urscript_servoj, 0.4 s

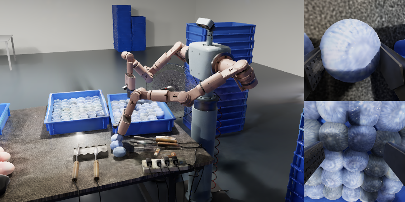R joints -53 65 90 -103 32 138 10, 428 -415 127, 1 1 -100, -1 -100 -1, 82. L joints -143 -109 141 -35 -30 61 -28, 646 50 35, 29 -28 -92, -31 -93 19, 59. Camera 986 1615 864, -32 -88 -34, -94 34 0
servoj([-0.9245, 1.1321, 1.5630, -1.7975, 0.5501, 2.4019, 0.1688]) # right
rq_move(0) # right
servoj([-2.4956, -1.9091, 2.4633, -0.6103, -0.5173, 1.0667, -0.4842]) # left
rq_move(71) # left

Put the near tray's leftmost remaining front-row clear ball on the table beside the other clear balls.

servoj([-2.5099, -1.9298, 2.4590, -0.5536, -0.5235, 1.0485, -0.4670]) # left
rq_move(28) # left
